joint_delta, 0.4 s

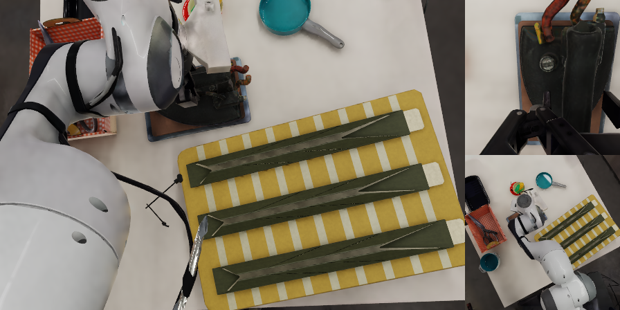R joints -9 39 11 -91 -8 129 -96, 699 3 99, 0 0 -100, -98 -20 0, 61. Camera 441 -209 784, 16 18 -97, 3 -98 -18

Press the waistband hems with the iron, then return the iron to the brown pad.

R501502500504500498506455
